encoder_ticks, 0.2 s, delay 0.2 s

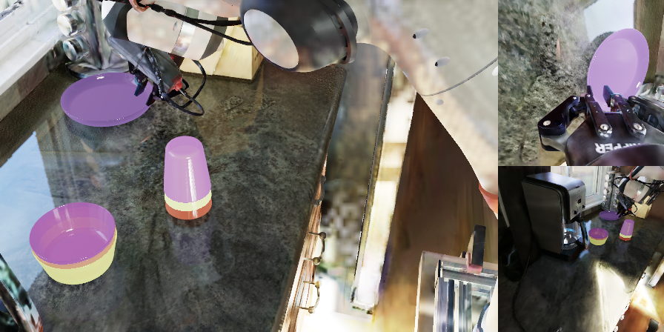R joints -7 44 -30 -92 57 150 34, 666 -420 246, 44 -12 -89, 86 -23 46, 26. Camera 188 518 883, 22 -76 -62, -96 -28 0
1967,2546,1702,996,2696,3755,2430,26

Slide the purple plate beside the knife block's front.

2012,2540,1692,942,2693,3798,2495,26
